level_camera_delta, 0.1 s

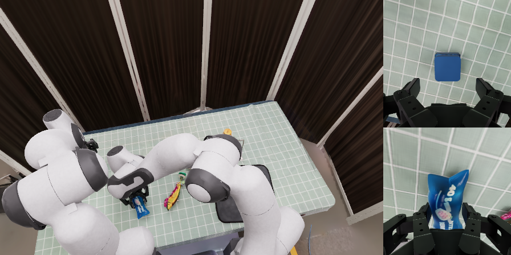R -262 1118 341, 16 92 -35, 90 1 43, 48. L -524 1017 538, 1 100 0, -89 1 -45, 85. Camera 1160, -1 82 57, 100 1 0

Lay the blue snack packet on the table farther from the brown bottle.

R497512501501499499501 L500500500500500500501
